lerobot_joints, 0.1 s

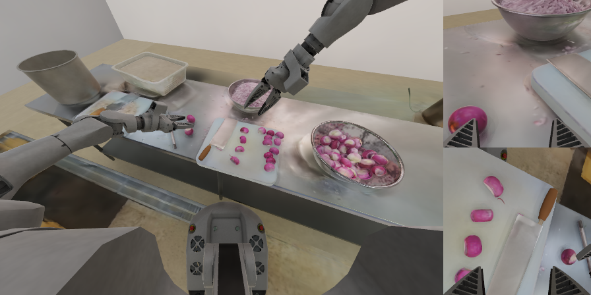R joints 74 -44 -138 -82 -6 61 22, 510 -106 257, 1 50 -87, 1 87 50, 65. L joints 35 72 35 -98 -54 13 -27, 605 216 97, 58 -61 -54, -72 -69 -1, 74. Base. Head 0 54. Camera 51 26 626, 58 0 -81, 0 -100 -1
{"right_j1.pos": 74.2, "right_j2.pos": -44.4, "right_j3.pos": -138.2, "right_j4.pos": -82.2, "right_j5.pos": -6.4, "right_j6.pos": 60.7, "right_j7.pos": 22.3, "right_grip.pos": 54, "left_j1.pos": 35.1, "left_j2.pos": 71.8, "left_j3.pos": 35.0, "left_j4.pos": -98.2, "left_j5.pos": -54.0, "left_j6.pos": 13.3, "left_j7.pos": -26.8, "left_grip.pos": 61, "forward.pos": 0.0, "left.pos": 0.0, "turn_left.pos": 0.0, "pan.pos": -0.1, "tilt.pos": 54.2}

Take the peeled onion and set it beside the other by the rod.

{"right_j1.pos": 74.2, "right_j2.pos": -44.4, "right_j3.pos": -138.2, "right_j4.pos": -82.2, "right_j5.pos": -6.4, "right_j6.pos": 60.7, "right_j7.pos": 22.3, "right_grip.pos": 55, "left_j1.pos": 35.2, "left_j2.pos": 71.8, "left_j3.pos": 35.0, "left_j4.pos": -98.2, "left_j5.pos": -54.0, "left_j6.pos": 13.5, "left_j7.pos": -26.8, "left_grip.pos": 62, "forward.pos": 0.0, "left.pos": 0.0, "turn_left.pos": 0.0, "pan.pos": -0.1, "tilt.pos": 54.2}
